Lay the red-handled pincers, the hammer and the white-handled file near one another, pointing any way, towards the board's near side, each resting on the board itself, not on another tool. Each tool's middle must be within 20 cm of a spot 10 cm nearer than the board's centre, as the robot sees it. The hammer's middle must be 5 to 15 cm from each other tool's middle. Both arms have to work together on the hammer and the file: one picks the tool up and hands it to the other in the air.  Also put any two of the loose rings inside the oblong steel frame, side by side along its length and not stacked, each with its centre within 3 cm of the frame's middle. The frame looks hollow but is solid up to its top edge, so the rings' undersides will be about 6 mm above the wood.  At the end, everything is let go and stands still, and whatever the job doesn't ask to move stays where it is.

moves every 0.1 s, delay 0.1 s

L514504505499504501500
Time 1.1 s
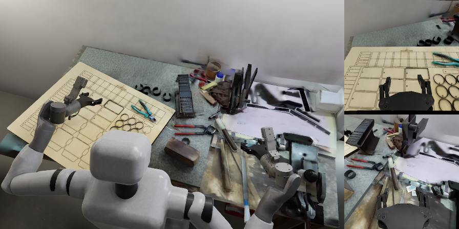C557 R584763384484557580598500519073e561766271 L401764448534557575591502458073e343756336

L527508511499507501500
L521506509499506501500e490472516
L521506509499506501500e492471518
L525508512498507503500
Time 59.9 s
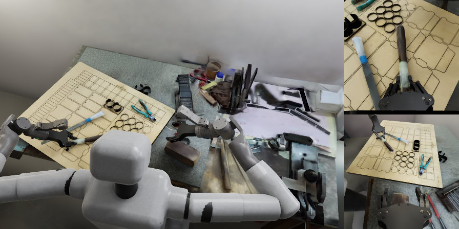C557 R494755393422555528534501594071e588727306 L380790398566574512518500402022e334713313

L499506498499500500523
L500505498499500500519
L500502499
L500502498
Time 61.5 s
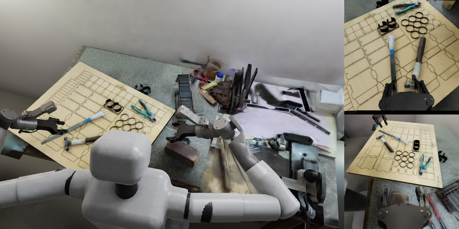C557 R494755393422555528534501594071e588727306 L370770408557575534552499415043e336709306

L494487508501494500500
L498494503
L500498501
hold
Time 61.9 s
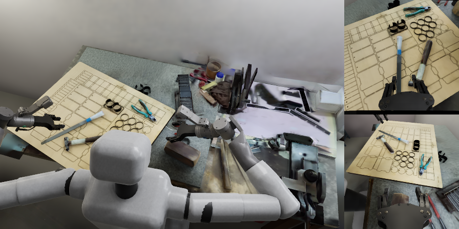C557 R494755393422555528534501594071e588727307 L367766410554575539559499419043e337709305

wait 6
R501501501e500500502
R502503505500499500500e500500505
R503507509500497499500e499499510
R505510513501496498500e499498515
R507514515501494497500e498496518
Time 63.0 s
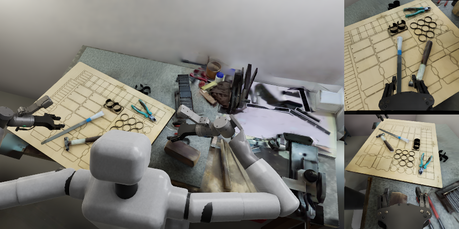C557 R495758395422556526532500595071e588726309 L368766411554575539559500419043e337709305

R511520516501493495500e498493522
R515525517501492493500e497489524
R521528516500492490500e496486524
R528530515500492487500e495482524
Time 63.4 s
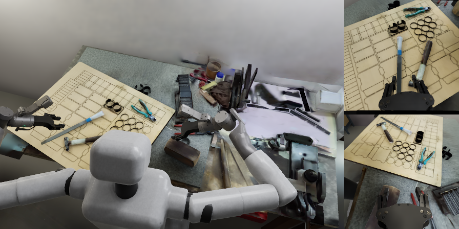C557 R500767401424562518521497598071e587723317 L368766411554575539559500419043e337709305

R535529514500491485500e494479523
R543527512499492484500e494477521
R547523510499493483500e493476517
R548518508499494483500e494477513
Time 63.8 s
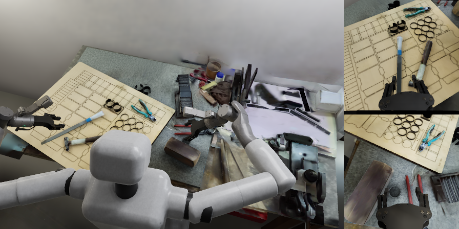C557 R518781405439579508507495600071e584715326 L368766411554575539559500419043e337709305

R544511506498496485500e494480510
R537505505499498489500e495484507
R523501503500499493500e497490503
R510500501500499497500e499496502
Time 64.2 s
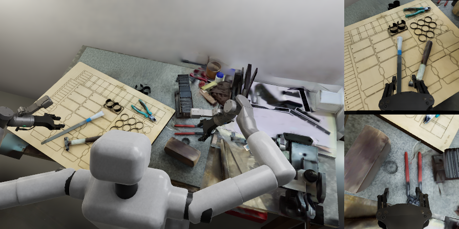C557 R532785407453588504502496600071e582709329 L368766411554575539559500419043e337709305

hold
hold
hold
hold
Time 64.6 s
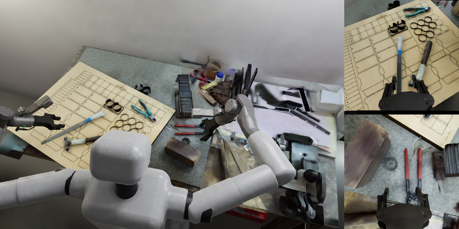C557 R532785407453588504501496600071e582708330 L368766411554575539559500419043e337709305

R500505511e495501511
R499516531500501500500e487505530
R497520535e484507534
R497512519e490505519
R499503505
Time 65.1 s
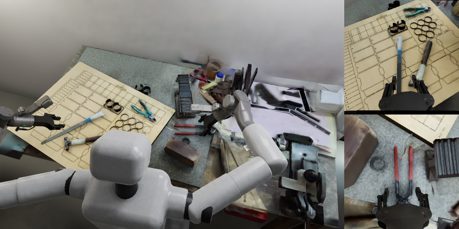C557 R532790416454588504502497600071e578709338 L368766411554575539559500419043e337709305

hold
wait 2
R498504501500501501500
R498509502
R499512501
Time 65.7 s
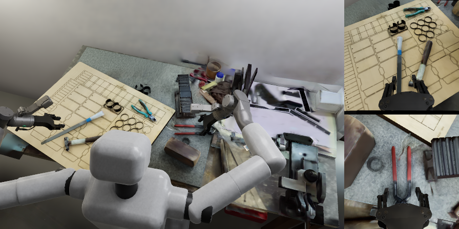C557 R532791417453588504503496600071e578710339 L368766411554575539559500419043e337709305

R499511500
R500511499
R500512499
R500508499500501500460e498496502
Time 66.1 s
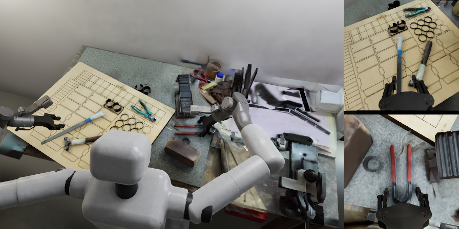C557 R531795418453588505503496600071e577711340 L368766411554575539559500419043e337709305

R501504499500501500460e498495501
R502501499500500499460
R500501499500499499460
R500501499500500499460
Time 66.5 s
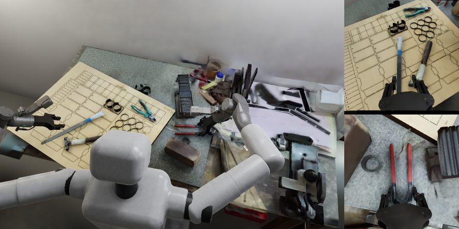C557 R532796418452588505504496600053e577711341 L368766411554575539559500419043e337709305

R500501499500500500460
R500495499
R500489498
R500484499
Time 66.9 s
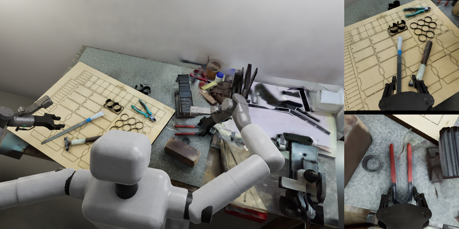C557 R532796417453588505504497600053e577710340 L368766411554575539559500419043e337709305

R499481500
R499486501
R498486498e500489497
R498486495e501487494
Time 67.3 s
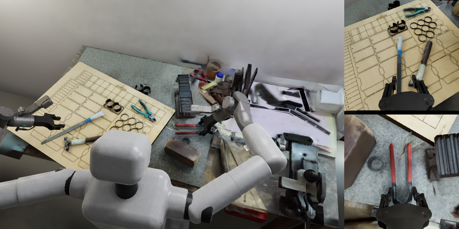C557 R532791415453588504504497600053e578708338 L368766411554575539559500419043e337709305

R499484494
R499484493
R499484492
R499485493
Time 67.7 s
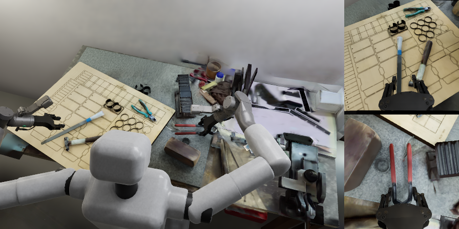C557 R532787413453588505504497600053e579704335 L368766411554575539559500419043e337709305

R499488495
R499488494
R500487493e501490492
R499485492e501489491
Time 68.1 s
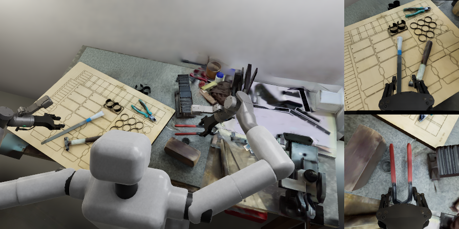C557 R532782409453588504504497600053e580703331 L368766411554575539559500419043e337709305

R499484493
R499485492
R499485492
R499488494
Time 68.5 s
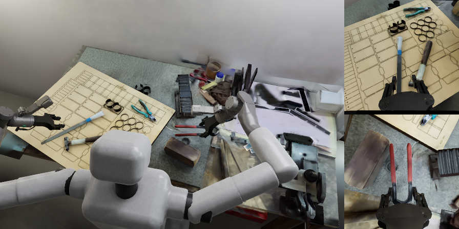C557 R532777405453588504504497600053e581700327 L368766411554575539559500419043e337709305

R499488495
R499487493
R499485492
R499485492
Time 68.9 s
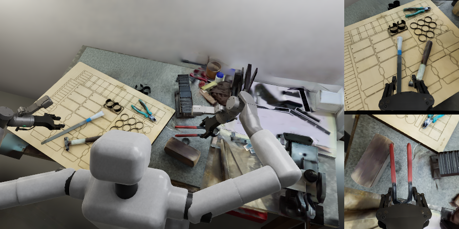C557 R531774403453588504504497600053e582700324 L368766411554575539559500419043e337709305

R499489496
R499494499
R499497501
R499497501
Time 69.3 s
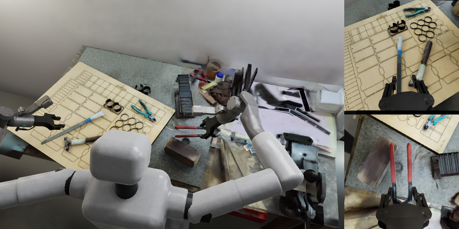C557 R531771401453588505504497600053e583699322 L368766411554575539559500419043e337709305

R500497501
R500497501
R499497501
R499498501
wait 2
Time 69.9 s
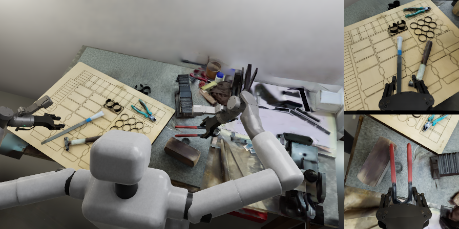C557 R531771401453588505504496600053e583699322 L368766411554575539559500419043e337709305

hold
R496500502e498499504
R485501509500499498490e495497514
R468503517501498497490e489495527
R450507522501497496490e483495539
R433511521500496496490e476497548
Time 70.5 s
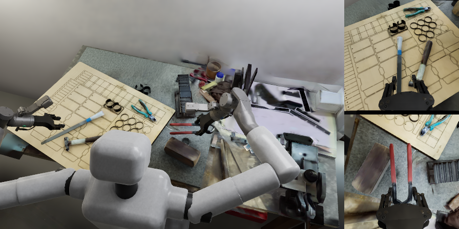C557 R520771408456590506503495600053e578698332 L368766411554575539559500419043e337709305

R416515517500494497490e469502554
R403518509501493498490e462508556
R393520497500493500490e456515555
R388520482499492501490e451521552
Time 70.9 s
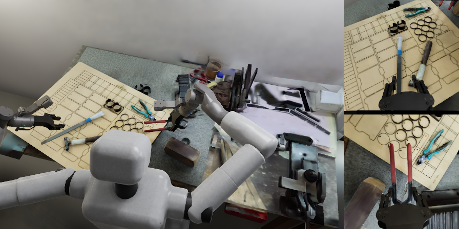C557 R489776413459591505497493600053e566699350 L368766411554575539559500419043e337709305

R389517470498491502490e448525546
R396513460497491504490e448527538
R409508456497492505490e452527529
R426504459497493504490e459525521
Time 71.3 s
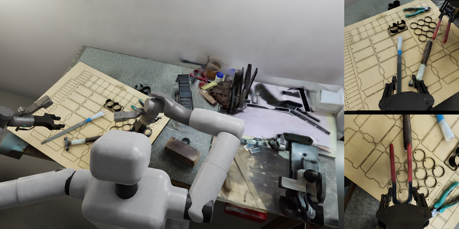C557 R442782399455589498485495599053e545708367 L368766411554575539559500419043e337709305

R445500465498495503490e468520514
R467499478499497502490e480513507
R487500490e493506503
R496501497
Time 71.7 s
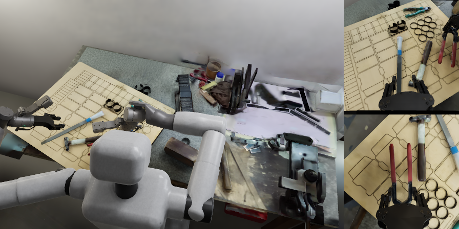C557 R428782389453588494480496598053e535714372 L368766411554575539559500419043e337709305

hold
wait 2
R500507500
R500513500
R500517500
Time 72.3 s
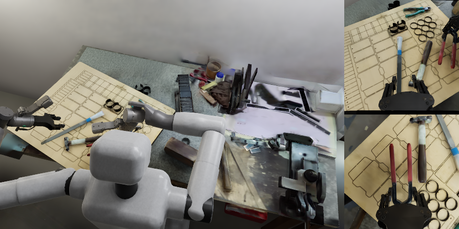C557 R427783390453588494480496598053e535715372 L368766411554575539559500419043e337709305

R500512500
R500512500
R500514500
R501514499
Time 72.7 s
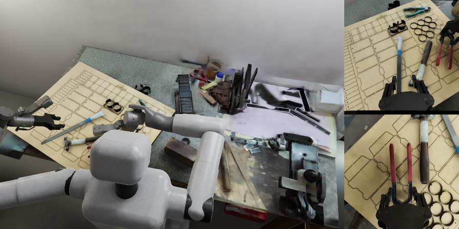C557 R427788390453588494480496598053e535718372 L368766411554575539559500419043e337709305

R501512500
R500511500
R501508500499500500514
R501504500499500500513
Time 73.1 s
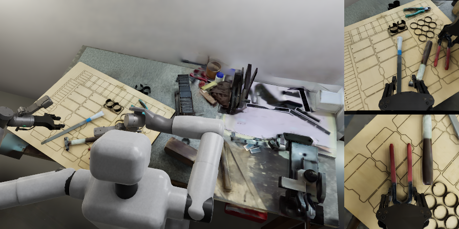C557 R427792389453588494480496598053e534720372 L368766411554575539559500419043e337709305

R501502501500501500511
R501502500
R501502499
R501502499
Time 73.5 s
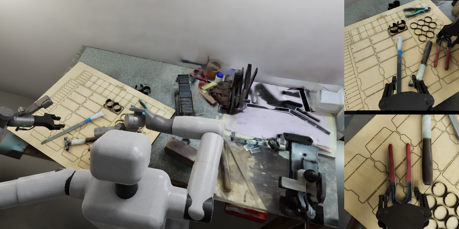C557 R427792390453588494481496598064e534720372 L368766411554575539559500419043e337709305

R501502499
R501495499
R501489500
R500484501
R500486501
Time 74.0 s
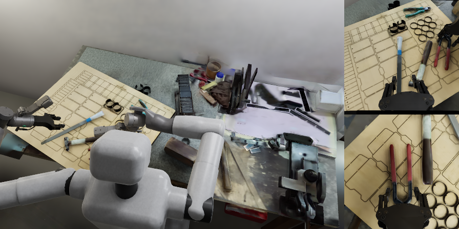C557 R427790389453588494481497598064e535719372 L368766411554575539559500419043e337709305

R500486501
R500485501
R499483501
R499487501
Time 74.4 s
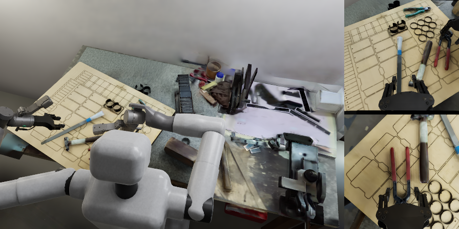C557 R427785389453588494481497598064e535717372 L368766411554575539559500419043e337709305

R500493501
R500497501e500493500
Re500494500
hold
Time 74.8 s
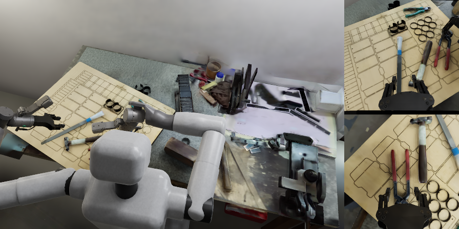C557 R427782389453588494481497598064e535714372 L368766411554575539559500419043e337709305

hold
hold
hold
hold
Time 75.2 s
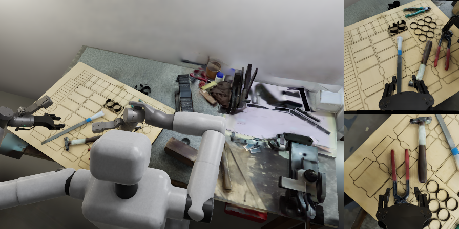C557 R427782389453588494481497598064e535714372 L368766411554575539559500419043e337709305

hold
hold
hold
hold
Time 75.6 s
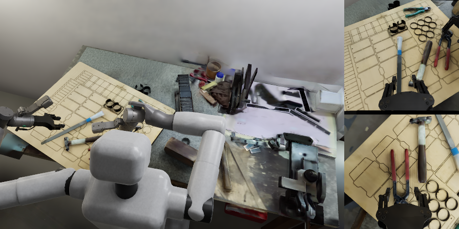C557 R427782389453588494481497598064e535714372 L368766411554575539559500419043e337709305

hold
hold
hold
hold
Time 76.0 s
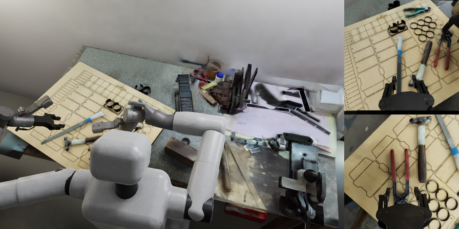C557 R427782389453588494481497598064e535714372 L368766411554575539559500419043e337709305

done
